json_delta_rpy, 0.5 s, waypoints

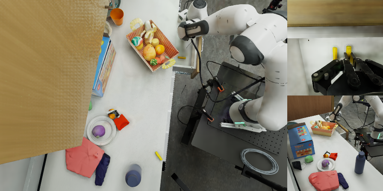R 498 -362 -139, -1 0 -100, -28 96 0, 11. Camera 496 343 995, 8 -18 -98, -91 -41 0

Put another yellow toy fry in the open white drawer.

{"arm": {"position": {"x": 0.5, "y": -1.5, "z": -1.3}, "rotation": {"roll": -0.2, "pitch": -0.2, "yaw": 0.1}, "grip": 0.05}}
